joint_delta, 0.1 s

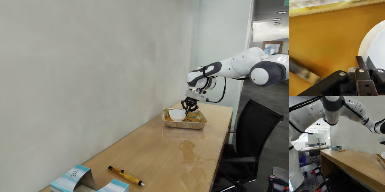R joints -18 51 -18 -68 30 126 26, 722 -364 96, 26 8 -96, 91 31 27, 5. Camera 314 767 499, 55 -80 -23, -82 -57 1

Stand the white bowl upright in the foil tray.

R498529502517507516513495
